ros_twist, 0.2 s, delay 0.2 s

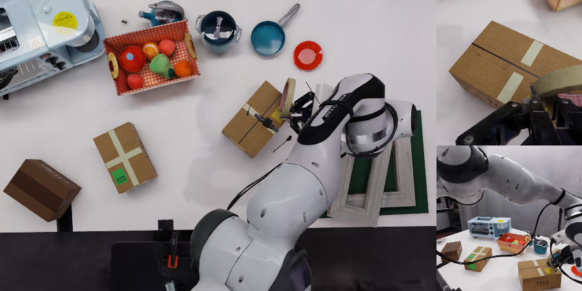R 587 -233 151, 13 67 -73, 98 -19 0, 13. Camera 441 -23 1165, 6 -2 -100, 0 -100 2

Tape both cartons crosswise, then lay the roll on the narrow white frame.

twist: {linear: {x: 0.058, y: 0.032, z: -0.003}, angular: {x: 0.07, y: -0.05, z: -0.71}}
gripper: {position: 0.000}
